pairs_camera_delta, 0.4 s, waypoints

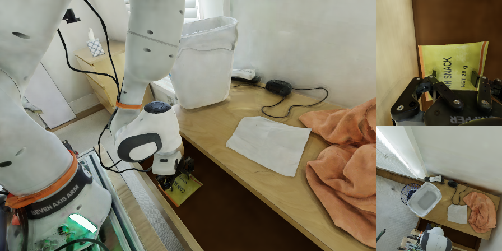R -31 220 681, 14 79 60, 80 -44 39, 68. Camera 423, -15 -78 -61

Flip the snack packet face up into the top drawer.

position x=+2 y=+2 z=+2 rotation rx=-0.1 ry=+0.3 rz=+0.4 grip=-23
